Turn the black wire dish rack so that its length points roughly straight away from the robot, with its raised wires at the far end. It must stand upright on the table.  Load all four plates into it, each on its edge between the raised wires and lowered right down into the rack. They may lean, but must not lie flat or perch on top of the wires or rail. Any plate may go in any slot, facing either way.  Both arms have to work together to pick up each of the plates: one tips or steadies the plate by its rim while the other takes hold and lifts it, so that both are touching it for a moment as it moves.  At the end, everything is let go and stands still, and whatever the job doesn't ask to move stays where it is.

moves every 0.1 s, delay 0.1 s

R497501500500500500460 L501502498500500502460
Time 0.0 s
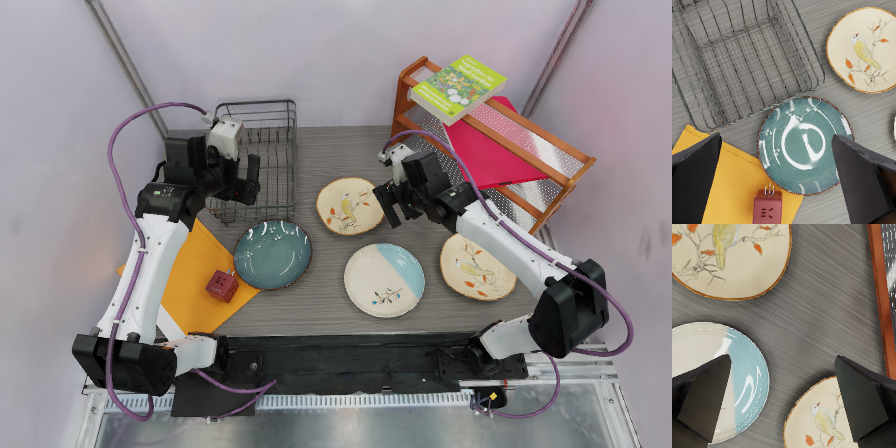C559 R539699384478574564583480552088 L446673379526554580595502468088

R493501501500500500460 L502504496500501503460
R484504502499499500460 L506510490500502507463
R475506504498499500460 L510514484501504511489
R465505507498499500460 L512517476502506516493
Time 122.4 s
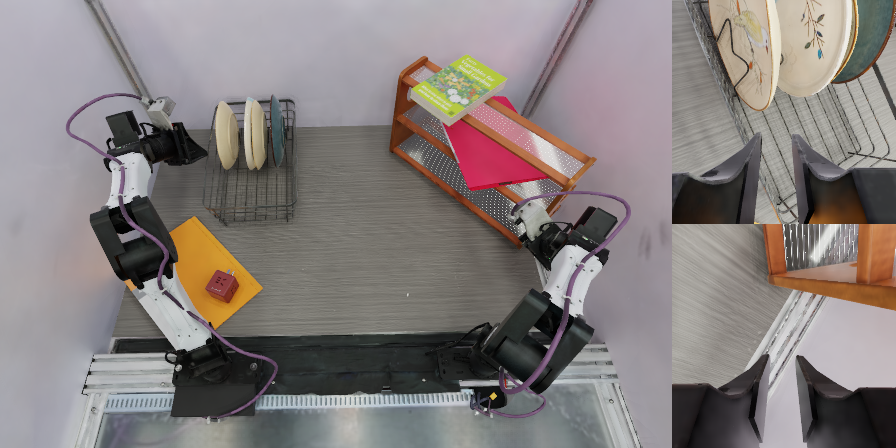C559 R623717361505580559571456554023 L410698422548543577587463467023

L503492482
L503489483
L503488485
L503491487
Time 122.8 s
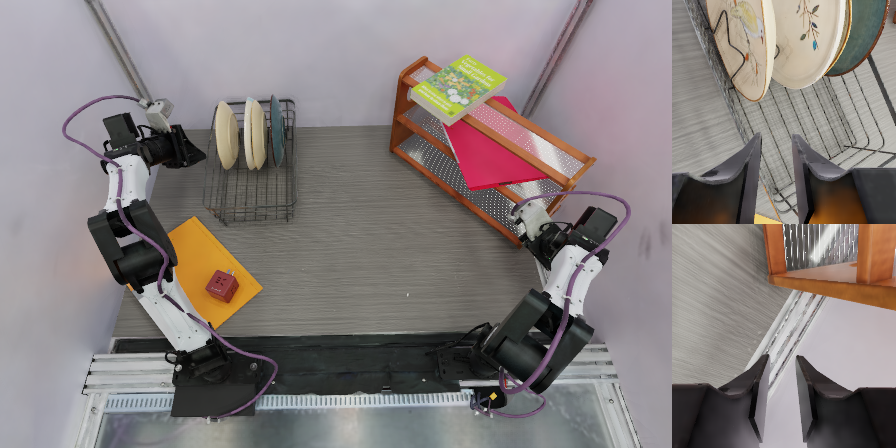C559 R623717361505580559571456554023 L410697419548543577587463467023

L503493487
L503494487
L503494487
L503494490
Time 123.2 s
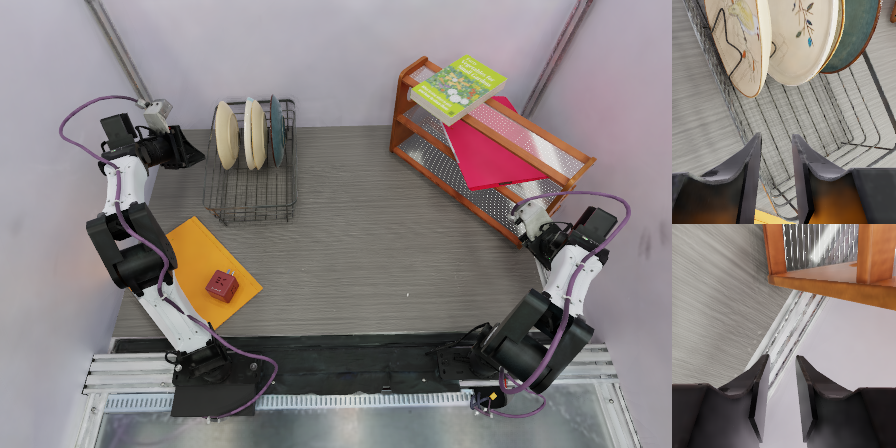C559 R623717361505580559571456554023 L410695418548543577587463467023

L503494492
L503496493
L503496493
L503496493
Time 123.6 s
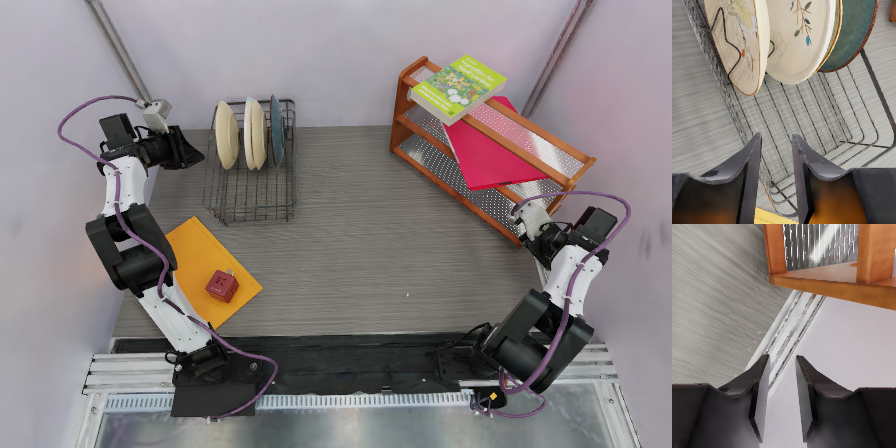C559 R623717361505580559571456554023 L410695417548543576587463467023

L503496494
L502497496
L501499498
hold
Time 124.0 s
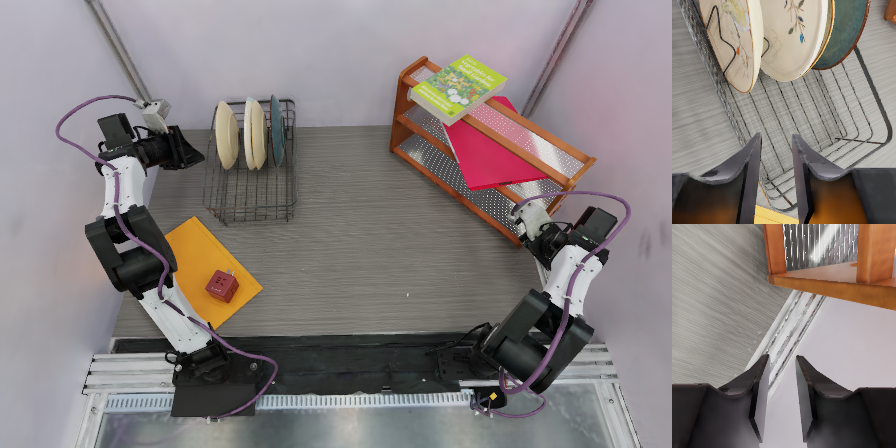C559 R623717361505580559571456554023 L411693415549543576586462466023

hold
hold
hold
hold
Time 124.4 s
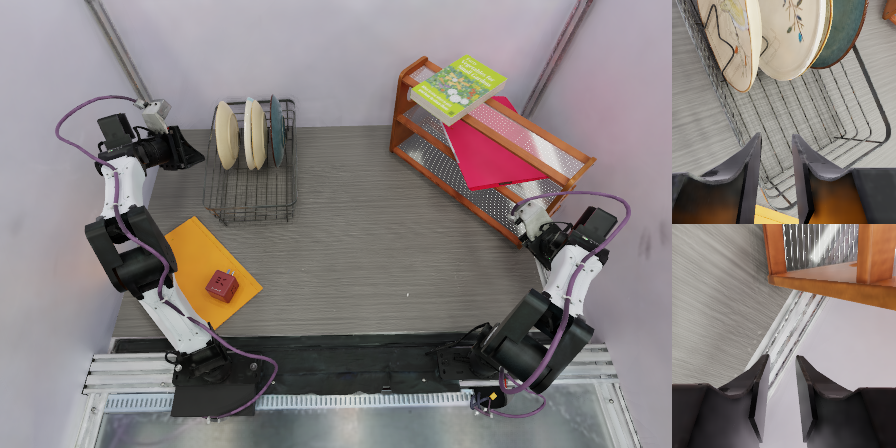C559 R623717361505580559571456554023 L411693415549543576586462466023

hold
hold
hold
hold
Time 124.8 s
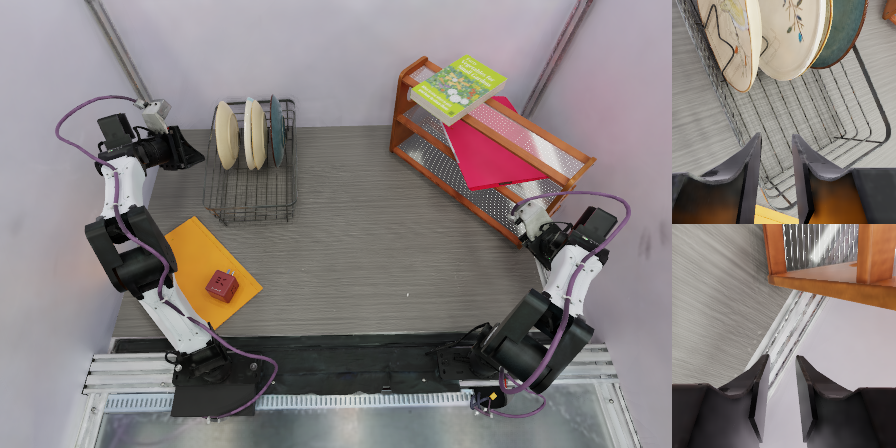C559 R623717361505580559571456554023 L411693415549543576586462466023

hold
hold
hold
hold
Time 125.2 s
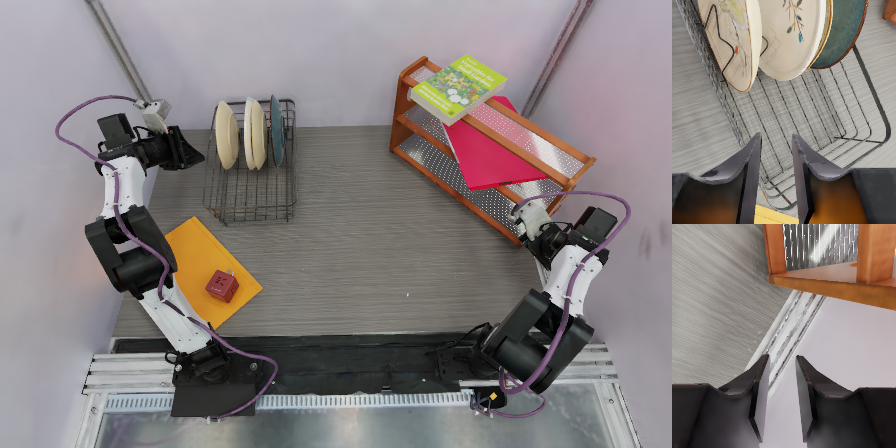C559 R623717361505580559571456554023 L411693415549543576586462466023

hold
hold
hold
hold
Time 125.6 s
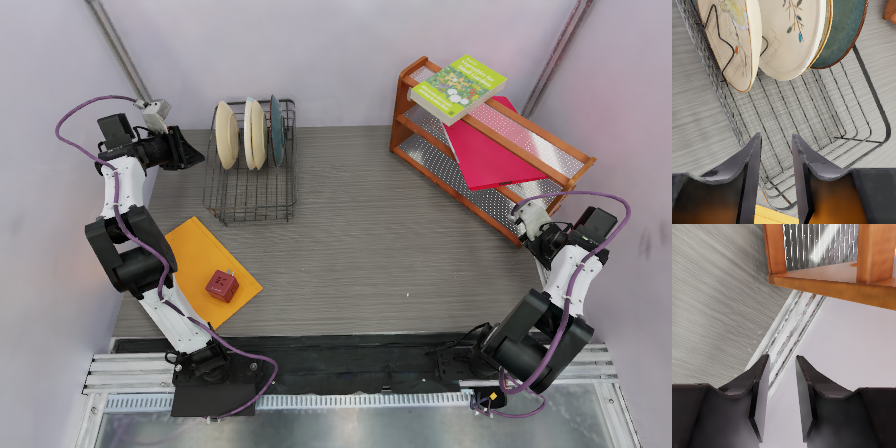C559 R623717361505580559571456554023 L411693415549543576586462466023

done
